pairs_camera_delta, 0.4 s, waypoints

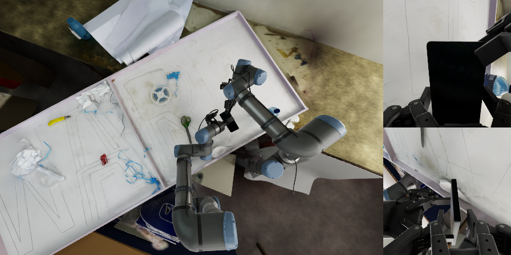R 246 -109 955, -16 82 54, 66 -32 68, 35. L 254 -45 970, 66 -32 68, 55 -41 -73, 75. Camera 1149, -1 -11 -99

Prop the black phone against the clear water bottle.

R: position x=-3 y=+16 z=+10 rotation rx=+0.1 ry=-0.1 rz=+0.0 grip=+1 | L: position x=+0 y=+0 z=+0 grip=-27
